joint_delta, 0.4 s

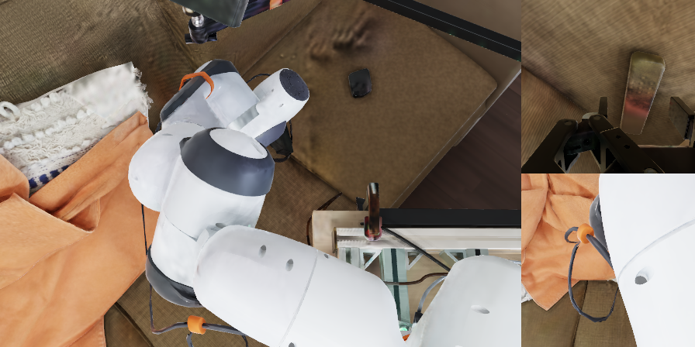R joints -22 83 -40 -97 117 119 -149, 477 331 213, -7 50 -86, -97 -24 -7, 61. Camera -24 213 1424, 36 1 -93, 1 -100 0

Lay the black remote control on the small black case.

R496532523532523519502500
